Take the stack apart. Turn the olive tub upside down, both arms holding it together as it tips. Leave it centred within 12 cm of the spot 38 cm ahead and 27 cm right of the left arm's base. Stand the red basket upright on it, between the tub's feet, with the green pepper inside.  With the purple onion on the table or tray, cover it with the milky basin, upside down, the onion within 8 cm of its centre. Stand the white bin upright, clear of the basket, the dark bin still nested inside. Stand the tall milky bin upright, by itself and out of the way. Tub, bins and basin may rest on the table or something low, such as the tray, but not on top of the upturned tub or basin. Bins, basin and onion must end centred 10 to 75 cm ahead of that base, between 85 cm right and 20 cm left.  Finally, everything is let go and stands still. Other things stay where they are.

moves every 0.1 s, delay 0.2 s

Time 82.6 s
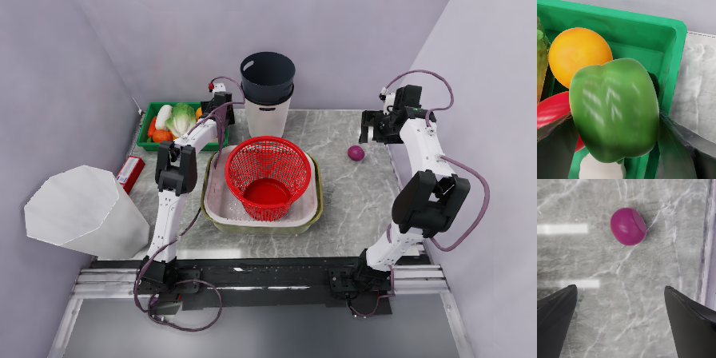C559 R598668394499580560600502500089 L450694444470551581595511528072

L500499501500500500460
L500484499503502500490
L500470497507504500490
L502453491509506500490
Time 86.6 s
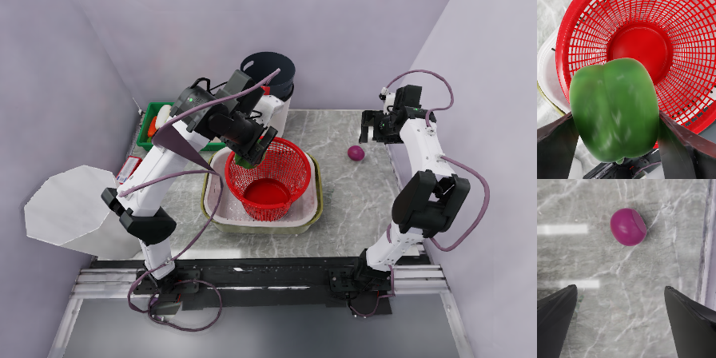C559 R598668394499580561600502500089 L494633350534584542574503433072

L514541491494505504490
L509534500496503502490
L512533506
L515532509501502497490
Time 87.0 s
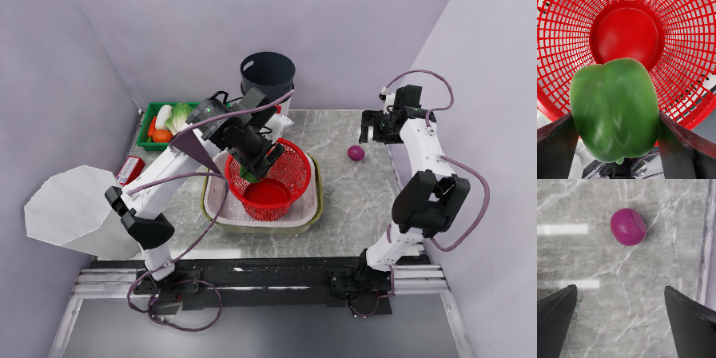C559 R598668394499580561600502500089 L497645344530590531569502428072

L513529507501501497490
L514532508501501497490
L515534509502501496490
L512530507502502496490
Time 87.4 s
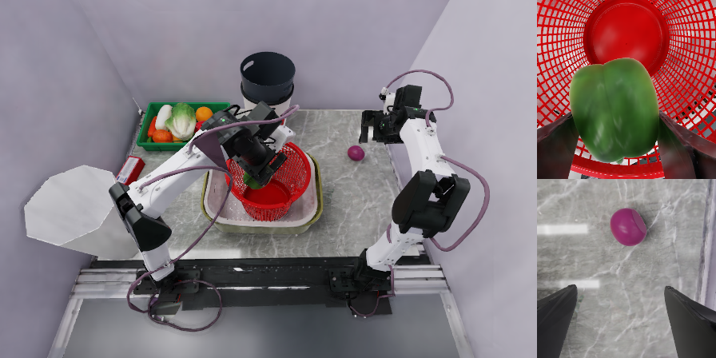C559 R598668394499580561600502500089 L499653346529591530569502428072

L512534507502502496490
L513534508503502495490
L511528507503501495490
L510532506502501496490
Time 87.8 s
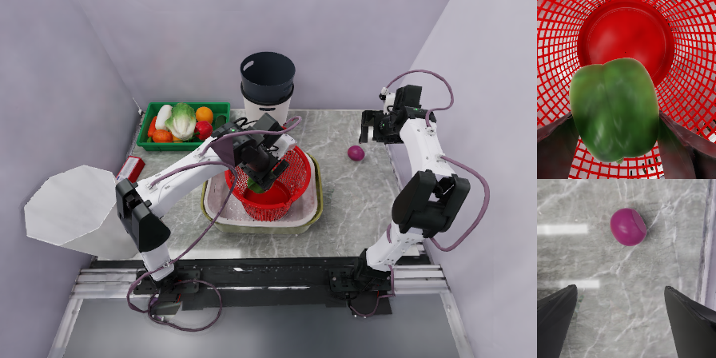C559 R598668394499580561600502500089 L502665348529591530569502428072

L511534507502501496490
L509529505502501496490
L507532503501501497490
L507531504501501497490
